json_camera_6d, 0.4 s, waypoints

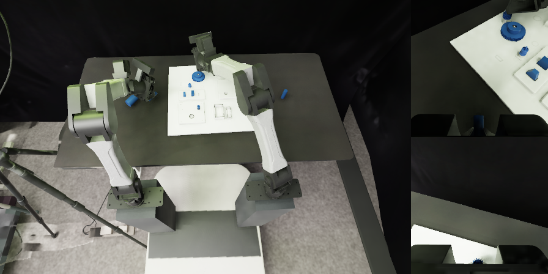R -22 -333 1052, -26 -43 87, 95 -29 14, 12. L -238 -184 990, 44 -22 87, 81 52 -27, 11. Camera 830, -1 -46 -89
{"right": {"position": [-0.022, -0.333, 1.052], "rotation": [-0.194, -0.856, -0.480, 0.947, -0.291, 0.136], "gripper": 0.012}, "left": {"position": [-0.238, -0.184, 0.990], "rotation": [0.391, -0.825, -0.408, 0.809, 0.519, -0.275], "gripper": 0.011}}

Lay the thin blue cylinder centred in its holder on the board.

{"right": {"position": [-0.024, -0.332, 1.056], "rotation": [-0.194, -0.856, -0.479, 0.947, -0.291, 0.137], "gripper": 0.000}, "left": {"position": [-0.238, -0.182, 0.991], "rotation": [0.391, -0.828, -0.402, 0.809, 0.518, -0.279], "gripper": 0.000}}
